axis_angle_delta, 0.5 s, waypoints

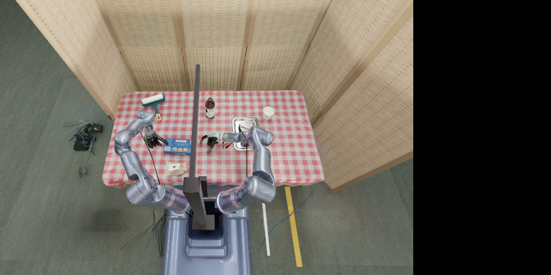R 371 8 64, -61 74 -27, 77 48 -42, 90, tips -23 76 134, -29 152 141, -36 76 94, -43 81 71, -59 82 62. L 383 269 79, -13 -81 -58, 27 53 -80, 96, tips 10 72 136, 21 154 138, 28 70 89, 39 77 69, 54 78 61. Camera -191 -40 1309, 45 3 -89, 2 -100 -2

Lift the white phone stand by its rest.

right position: 4.0 -10.8 3.4; rotation: -0.47 -0.76 0.45 36.1; gripper: 8.9; thumb: 0.0 0.0 0.0; index: 0.0 0.0 0.0
left position: -0.3 2.2 2.6; rotation: -0.45 -0.31 0.84 32.9; gripper: 9.5
